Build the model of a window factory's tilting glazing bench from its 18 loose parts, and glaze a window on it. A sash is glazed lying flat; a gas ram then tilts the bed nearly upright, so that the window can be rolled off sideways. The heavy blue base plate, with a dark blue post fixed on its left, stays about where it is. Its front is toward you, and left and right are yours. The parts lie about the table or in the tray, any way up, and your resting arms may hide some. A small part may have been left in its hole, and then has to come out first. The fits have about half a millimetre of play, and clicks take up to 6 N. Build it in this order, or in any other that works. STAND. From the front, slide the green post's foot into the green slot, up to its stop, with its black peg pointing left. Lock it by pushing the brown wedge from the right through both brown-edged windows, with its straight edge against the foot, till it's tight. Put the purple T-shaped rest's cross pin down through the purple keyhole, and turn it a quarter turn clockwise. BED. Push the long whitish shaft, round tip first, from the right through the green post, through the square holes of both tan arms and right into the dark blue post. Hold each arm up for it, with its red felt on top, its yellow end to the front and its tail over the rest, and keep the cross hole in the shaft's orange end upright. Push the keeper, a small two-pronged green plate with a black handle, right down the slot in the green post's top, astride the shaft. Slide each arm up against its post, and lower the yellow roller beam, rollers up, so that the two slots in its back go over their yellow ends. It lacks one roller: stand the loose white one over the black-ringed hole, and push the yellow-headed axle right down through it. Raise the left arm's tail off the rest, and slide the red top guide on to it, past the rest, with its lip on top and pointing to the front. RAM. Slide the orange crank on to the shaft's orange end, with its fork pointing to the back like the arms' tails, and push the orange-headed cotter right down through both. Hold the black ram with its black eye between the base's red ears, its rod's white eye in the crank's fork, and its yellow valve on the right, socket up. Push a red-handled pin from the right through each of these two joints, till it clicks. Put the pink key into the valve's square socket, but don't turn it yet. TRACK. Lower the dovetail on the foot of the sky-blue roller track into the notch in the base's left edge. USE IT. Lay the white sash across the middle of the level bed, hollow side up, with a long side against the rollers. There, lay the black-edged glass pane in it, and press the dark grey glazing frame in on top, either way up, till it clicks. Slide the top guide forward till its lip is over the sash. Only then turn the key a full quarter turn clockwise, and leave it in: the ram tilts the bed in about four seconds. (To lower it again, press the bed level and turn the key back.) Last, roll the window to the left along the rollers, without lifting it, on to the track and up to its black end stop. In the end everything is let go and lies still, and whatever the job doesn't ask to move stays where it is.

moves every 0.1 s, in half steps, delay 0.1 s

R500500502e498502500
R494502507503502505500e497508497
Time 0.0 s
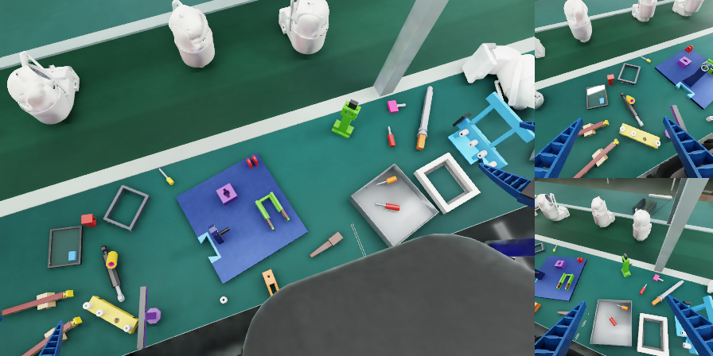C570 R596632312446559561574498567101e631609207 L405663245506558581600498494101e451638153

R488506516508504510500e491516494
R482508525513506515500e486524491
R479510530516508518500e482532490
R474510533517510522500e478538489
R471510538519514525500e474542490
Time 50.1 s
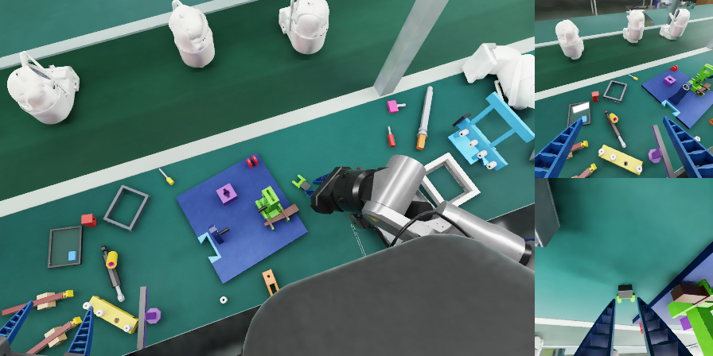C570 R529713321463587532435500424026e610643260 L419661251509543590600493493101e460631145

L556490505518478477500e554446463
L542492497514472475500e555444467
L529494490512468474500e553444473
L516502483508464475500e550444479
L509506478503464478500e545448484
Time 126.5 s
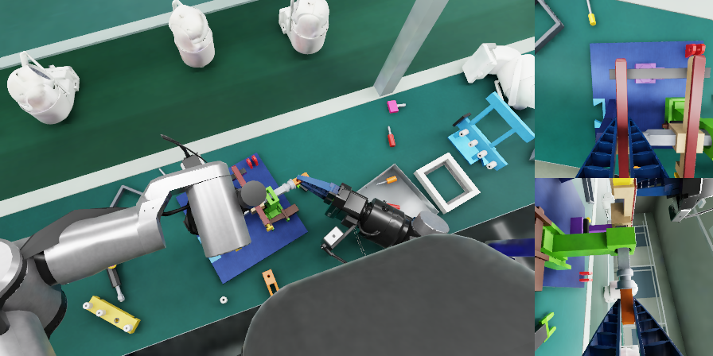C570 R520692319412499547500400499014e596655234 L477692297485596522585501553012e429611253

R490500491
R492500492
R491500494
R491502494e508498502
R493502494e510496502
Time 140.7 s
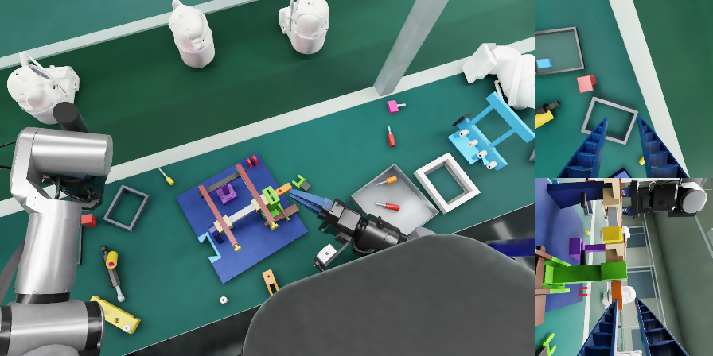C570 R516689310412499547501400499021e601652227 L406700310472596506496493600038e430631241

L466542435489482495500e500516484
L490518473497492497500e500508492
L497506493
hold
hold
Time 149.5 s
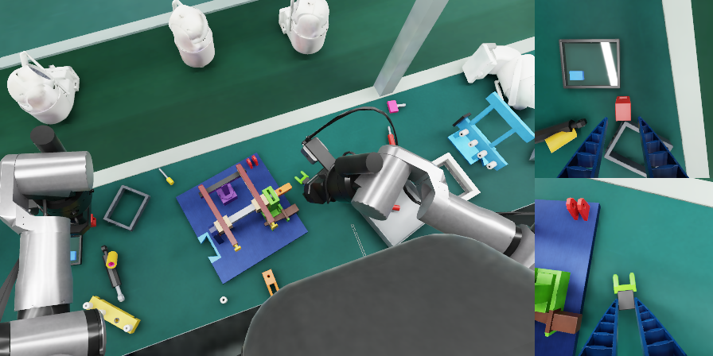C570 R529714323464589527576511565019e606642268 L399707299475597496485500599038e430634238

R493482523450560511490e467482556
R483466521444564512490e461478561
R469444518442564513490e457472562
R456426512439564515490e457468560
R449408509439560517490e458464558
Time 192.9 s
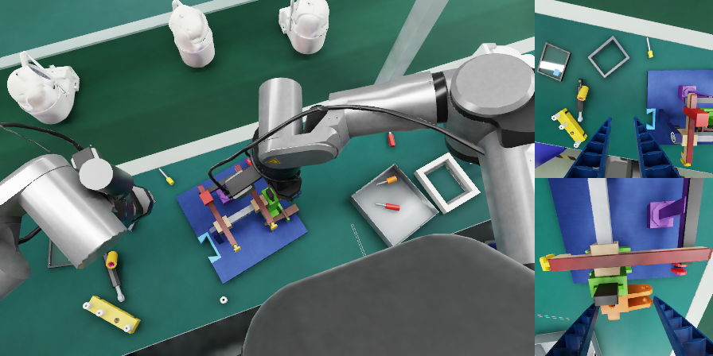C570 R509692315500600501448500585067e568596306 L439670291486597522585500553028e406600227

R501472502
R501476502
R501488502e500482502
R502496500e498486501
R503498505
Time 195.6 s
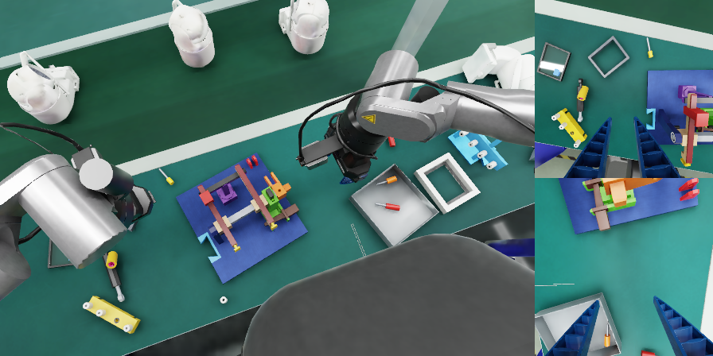C570 R544694325489599495462500593067e605603296 L439670291486597522585500553028e406600227

R663562513505512487500e575520441
R661552504506510485500e564510443
R638538497505506487500e552502452
R592522494502504490500e531498470
R540508497e513500489
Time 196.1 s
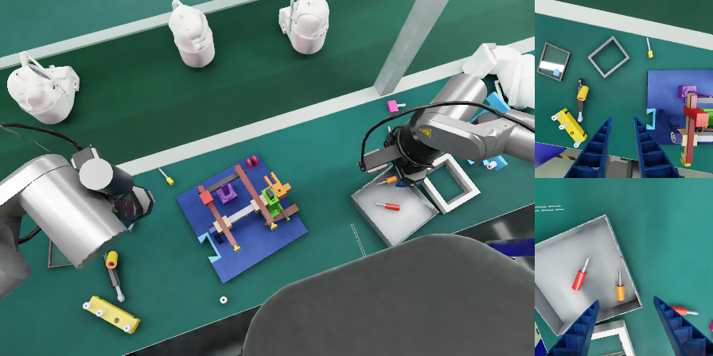C570 R580706328499600500468500595067e619607284 L439670291486597522585500553028e406600227

R508502502
hold
hold
hold
R502500500500500500460
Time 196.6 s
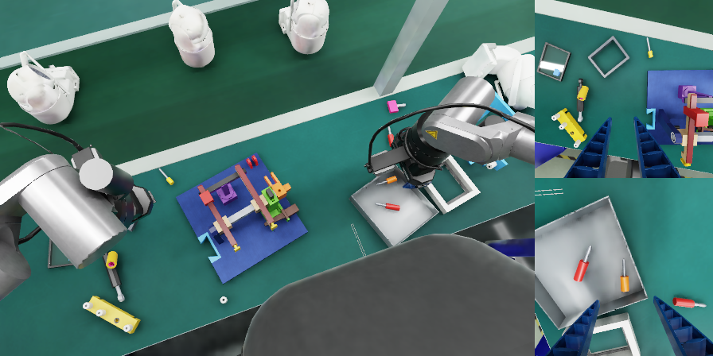C570 R583706327500600500469500595067e621607283 L439670291486597522585500553028e406600227

R500500500500500500460
R500500500500500500466
R500500500500500500485
R500500500500500500495
hold
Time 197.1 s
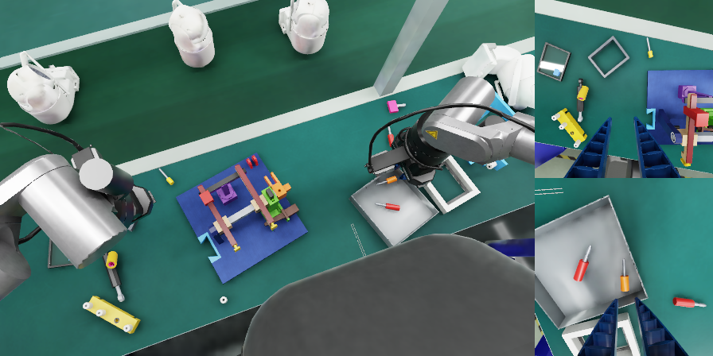C570 R583707328500600500469500595020e621607283 L439670291486597522585500553028e406600227

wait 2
R500510500501500496500
R500522500502502492500
R497530497502502492500
R497528497502502492500
R499526498
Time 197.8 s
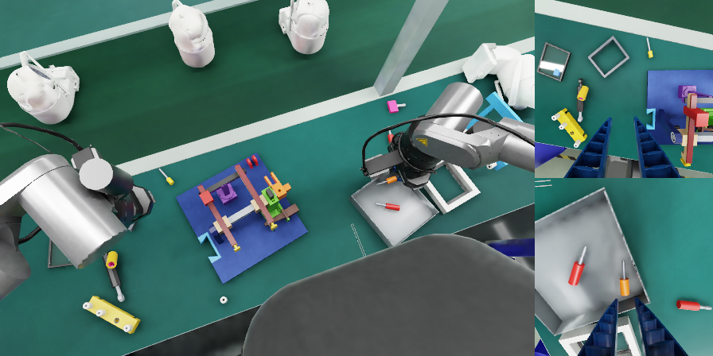C570 R583711328505600502470500595020e619610284 L439670291486597522585500553028e406600227

R498524500
R502524500
R502526499
R502522499
R500516498
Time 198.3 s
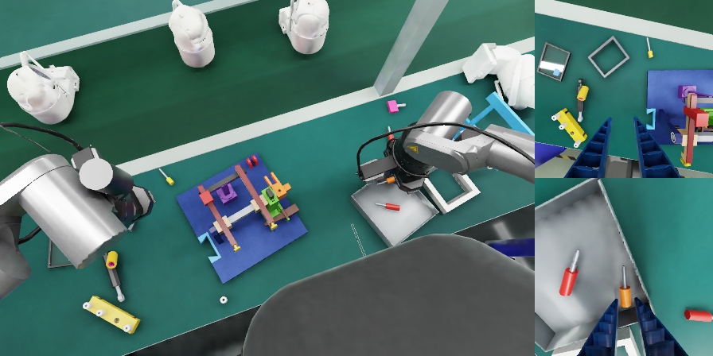C570 R583717328506600502471500596020e617614284 L439670291486597522585500553028e406600227

R500508500
hold
R500500500500498500479
R498500500500498500479
R498500500500500500488
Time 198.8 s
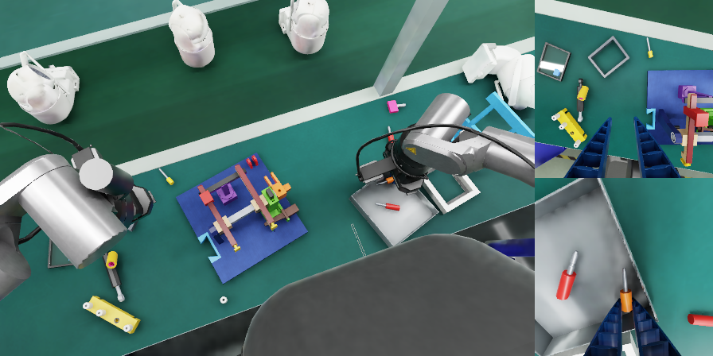C570 R583718327506600502470500595012e616615284 L439670291486597522585500553028e406600227

R500500500502500500488
R500500500502500500488
R500488498
R502476500
R500478502
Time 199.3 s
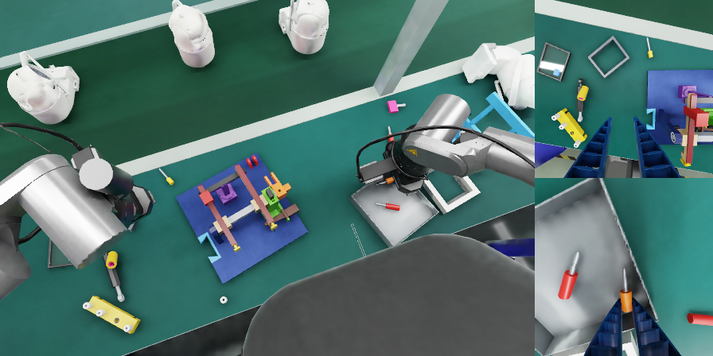C570 R583717327506600502470500595012e617614284 L439670291486597522585500553028e406600227

R499476504
R500472502
R499474504
R497474503
R500472502
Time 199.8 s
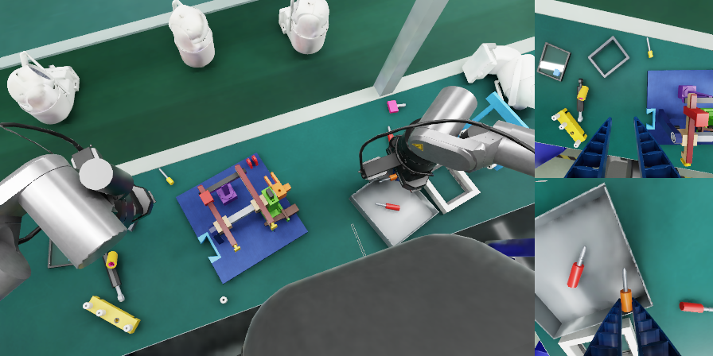C570 R583711327506600502470500595012e618610284 L439670291486597522585500553028e406600227

R499476504
R500486502
R498494501
hold
hold
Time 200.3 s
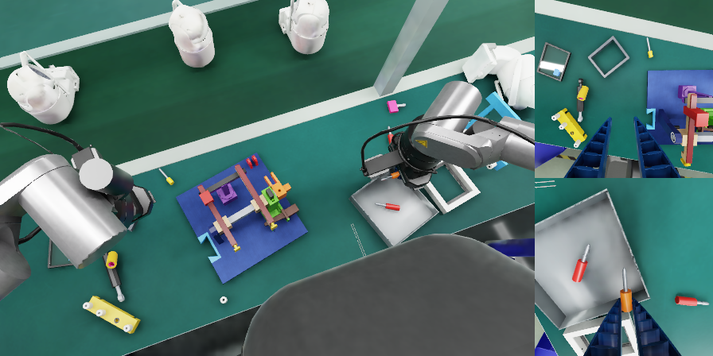C570 R583708327506600502470500595012e620608284 L439670291486597522585500553028e406600227

hold
R489494495499506506490e502498499
R458478478494518517490e507494496
R422458457487534528490e514488491
R393432438481544537490e517484488
R380410425474548541490e522480483
R382394417468546540490e523478481
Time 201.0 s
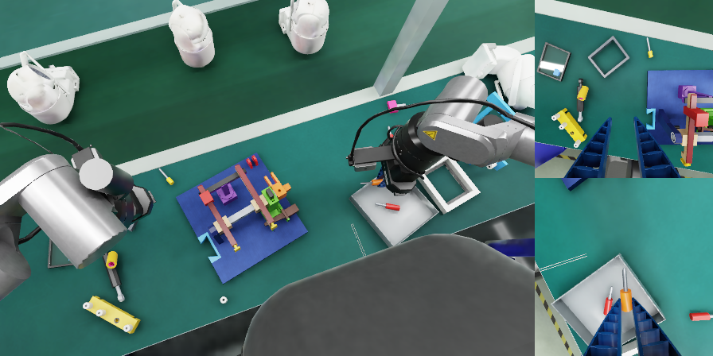C570 R565697317483598492497508600012e622606282 L439670291486597522585500553028e406600227

R395388414467542536490e521478482
R416394419467534527490e518478484
R442416431473524518490e513482489
R467448457484512509490e508488494
R488480481493504503490e503496497
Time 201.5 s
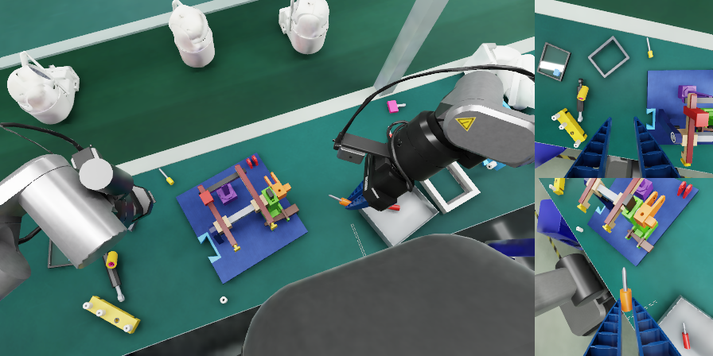C570 R542672297455586476522537590012e626601278 L439670291486597522585500553028e406600227

R499496496
hold
hold
hold
R491500494495504503490e500504498
R465498475483516512490e499518496
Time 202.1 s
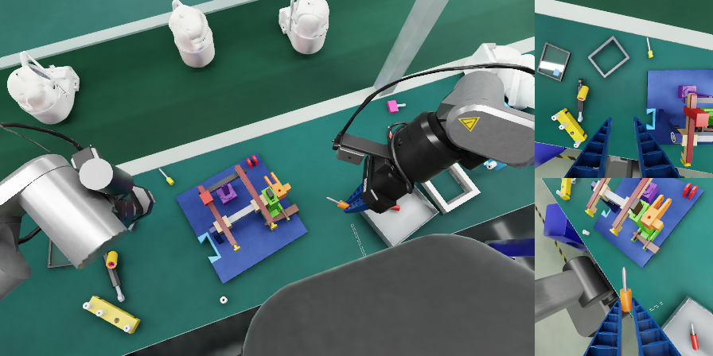C570 R541671295454585475523539589012e627602278 L439670291486597522585500553028e406600227

R430492457462532524490e498540489
R404482445441546532490e496558483
R387470449426560536490e494572474
R383458465409572538490e493580461
R391452493394580539490e491586449
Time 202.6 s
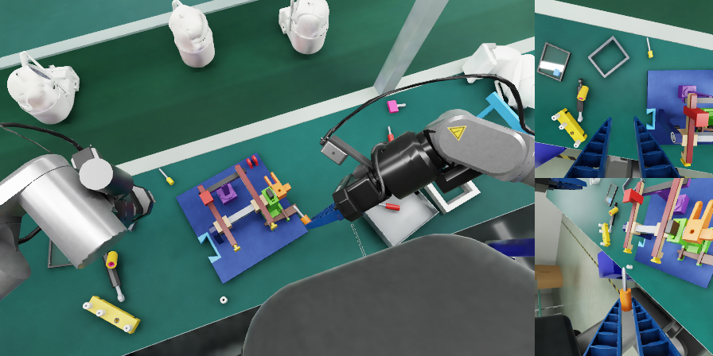C570 R519665285423554466536581547012e625613273 L439670291486597522585500553028e406600227

R411458529383584535490e488588438
R437476557375584533490e484584427
R465502580372582530490e482576418
R494538587372576528490e479568415
R515566579381570526490e477556415
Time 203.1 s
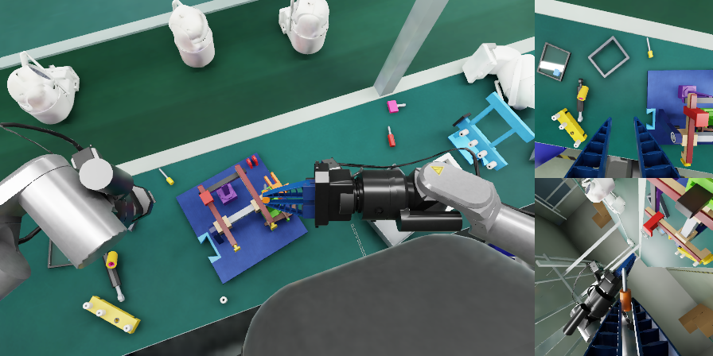C570 R502657298400506507500573431012e622633257 L439670291486597522585500553028e406600227

R529586562395562521490e478544419
R532588540412550519490e481532430
R530574523433538513490e484520447
R519550508461522507490e491512467
R508520500485508503490e497504487
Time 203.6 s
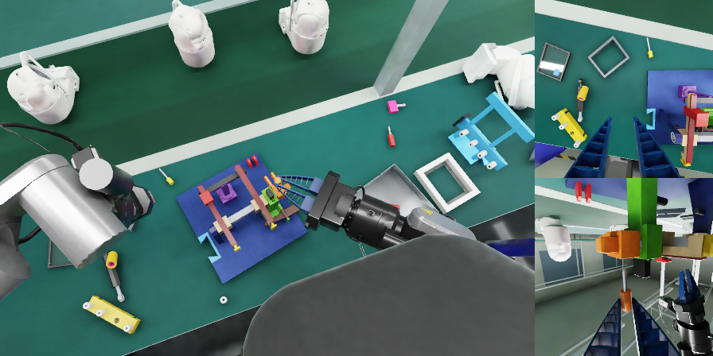C570 R508675311412511545455502411012e617642241 L439670291486597522585500553028e406600227

R502506499
hold
hold
hold
R500506500
R500508500
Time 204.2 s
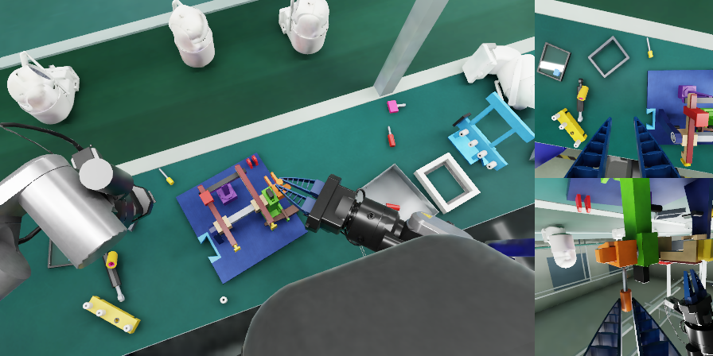C570 R509677311412513547453498412012e617642240 L439670291486597522585500553028e406600227

R500508500
hold
R498502500
R498504500
R498506500
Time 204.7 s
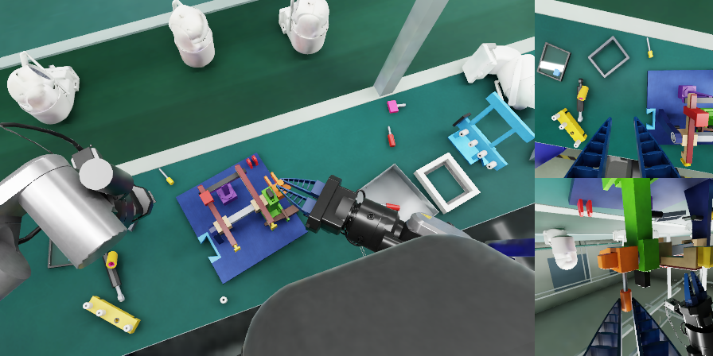C570 R509678311413513547453498412012e616643239 L439670291486597522585500553028e406600227

R498504500
R498504500
R498506500
R498506500
R498504500
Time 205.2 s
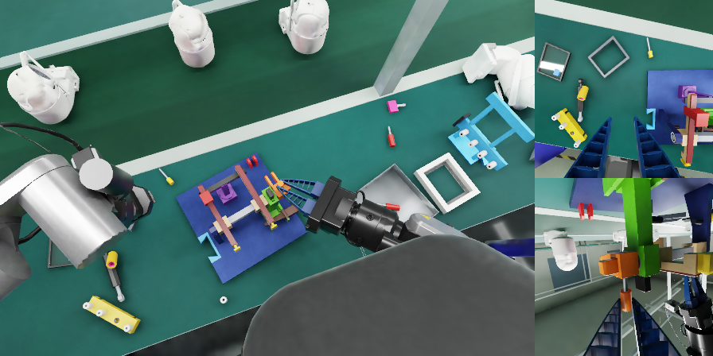C570 R509680311413513547453498412012e616643239 L439670291486597522585500553028e406600227

hold
hold
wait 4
R498504500
R498508500
R500508500
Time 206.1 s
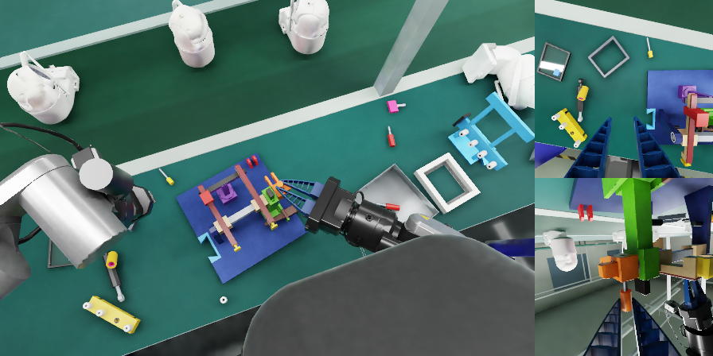C570 R509681311412513547453498412012e615644239 L439670291486597522585500553028e406600227

R500506498
R500506500
R500506500
R500506500
R500506500
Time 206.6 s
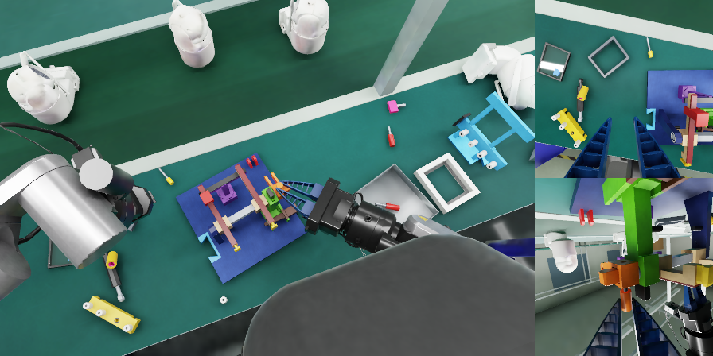C570 R509682311412513547453498412012e614645239 L439670291486597522585500553028e406600227

R500508500
R500506500
R500504500
R500504500
R500506500
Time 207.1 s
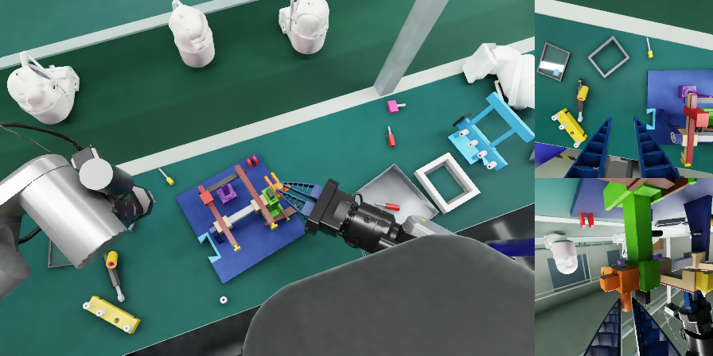C570 R509684311412513547453498412012e613645239 L439670291486597522585500553028e406600227

R500508500
R500508500
R500506500
R500506498
R500506498
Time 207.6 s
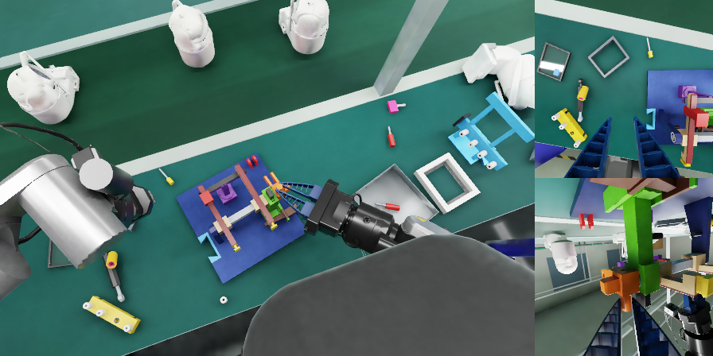C570 R509685311412512546453498412012e613646239 L439670291486597522585500553028e406600227

R500506498
R500506498
R500506498
R500506498
R500506498
R502506499
R502506499
R500506498
R500506498
R500506498
R502506499
R500502500500500500514
R500500500500500500507
R500500500500500500505
hold
R504496499
R509496496
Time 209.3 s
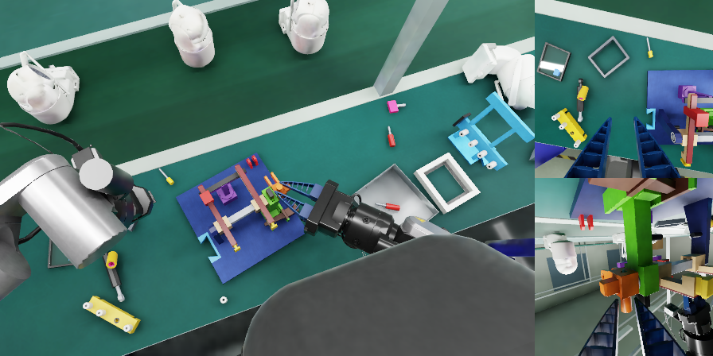C570 R509685311412512546453498412019e613646238 L439670291486597522585500553028e406600227

R513496495
R513496497
R511496498
R509496498
R508496500
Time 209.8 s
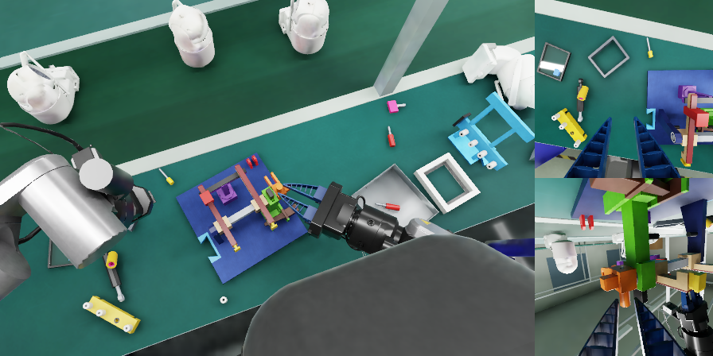C570 R511684310412512546453498412019e614645237 L439670291486597522585500553028e406600227

R511486498
R515476495
R513482497
R508492500
R503498503
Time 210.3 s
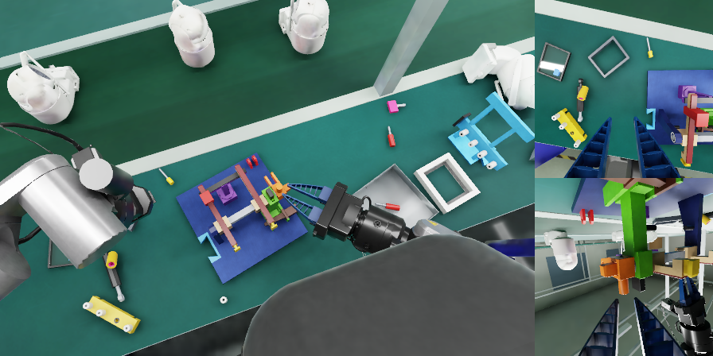C570 R513681308412512546453498412019e617643236 L439670291486597522585500553028e406600227

R503498503
R503498503
R503500503
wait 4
R506498510500504498500e502498499
R527496535503512495500e505496495
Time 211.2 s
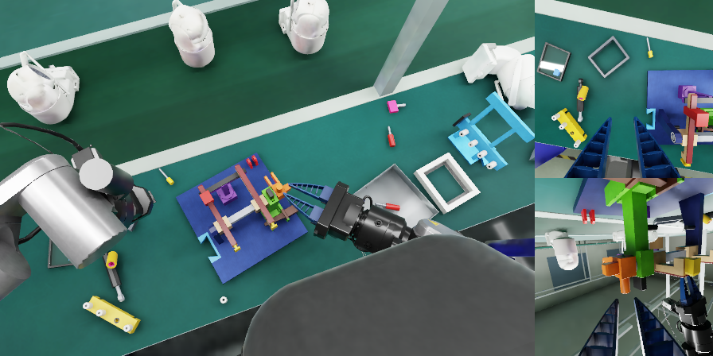C570 R513681309413512547452498412019e617642236 L439670291486597522585500553028e406600227

R556496566507524487500e509492490
R588496590506536481500e514488485
R614494600505542477500e517482479
R636494597505542470500e519480478
R652496587500542465500e522476474
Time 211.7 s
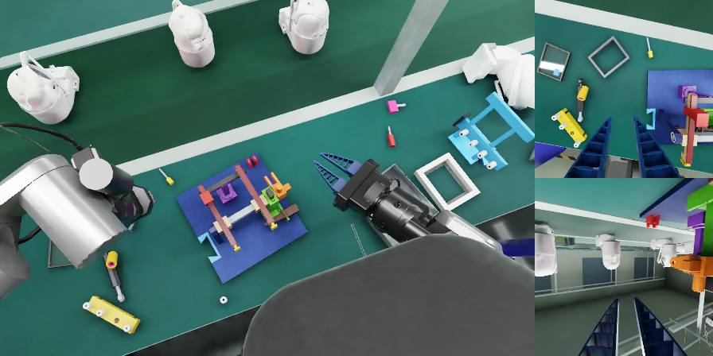C570 R534681329431522569431511428019e620639232 L439670291486597522585500553028e406600227

R659496568494540462500e523472472
R652494543491532461500e521472472
R639494520488524464500e521472472
R623494502485516466500e518470473
R602494487483510467500e518472477
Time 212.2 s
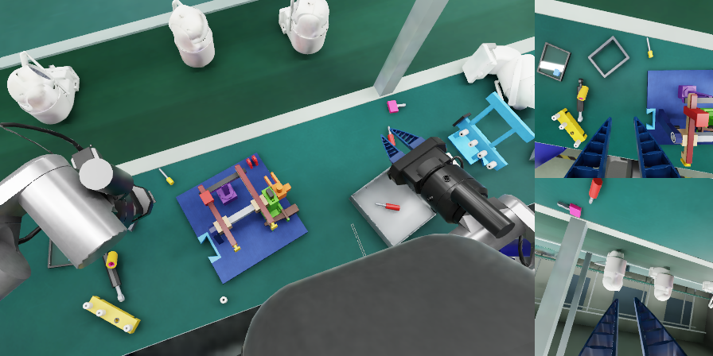C570 R571680341465545582421532448019e625633226 L439670291486597522585500553028e406600227

R579492477484504474500e515474479
R557492474485500478500e512476482
R540494476488498483500e509482488
R522494487494498490500e506490493
R510498494e503496497
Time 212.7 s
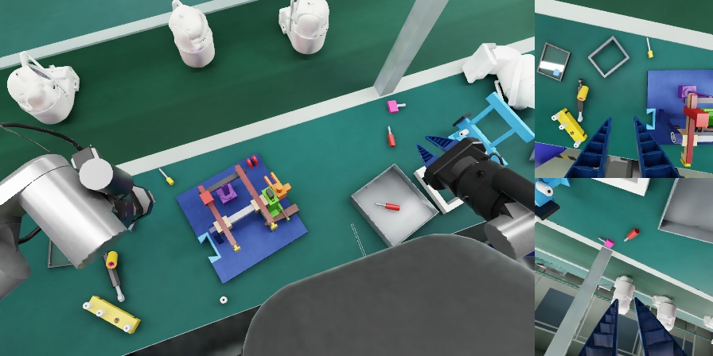C570 R587679336477562575427540445019e628627222 L439670291486597522585500553028e406600227

hold
hold
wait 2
R504502501499498498500e501500502
R513514499495500495500e499504506
R527528500490500490500e494510507
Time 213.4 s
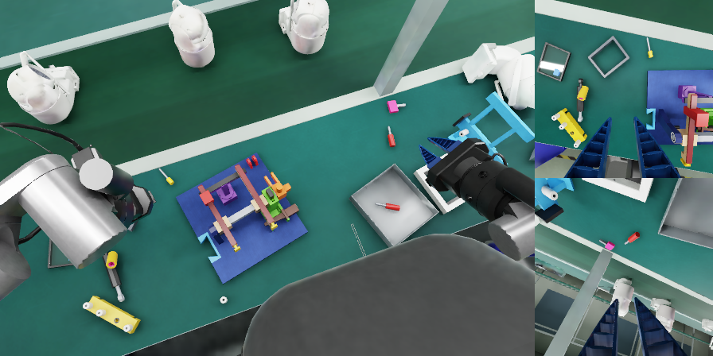C570 R588680335478563574428541444019e628627222 L439670291486597522585500553028e406600227

R536542496487498487500e491518510
R541550493480498487500e487522513
R540558485476496486500e484526517
R532558479474490488500e483528521
R522562468471486493500e481530522
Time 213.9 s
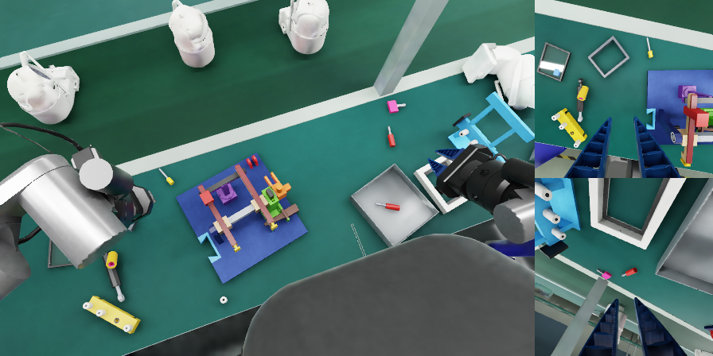C570 R598693331484578561436539433019e626631225 L439670291486597522585500553028e406600227

R511558463470482497500e478530524
R496552456470478503500e478530526
R480542454473474508500e476530525
R470532454475472513500e476528525
R459520456478470517500e477524528
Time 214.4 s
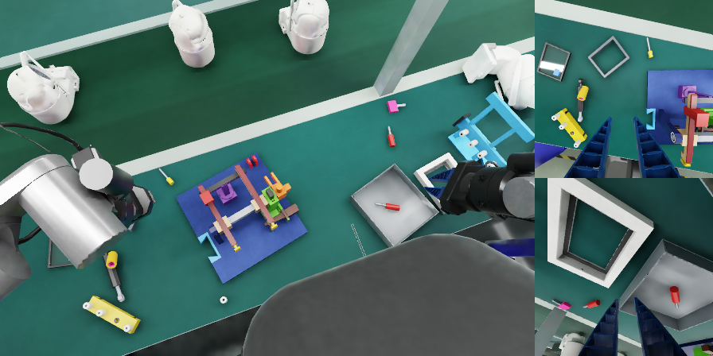C570 R597706319474590534454519413019e621638230 L439670291486597522585500553028e406600227

R456510461483470519500e478522524
R457504465489474520500e479518518
R460498470492478519500e482516514
R470496479494484515500e487512513
R479496491498490510500e492506508
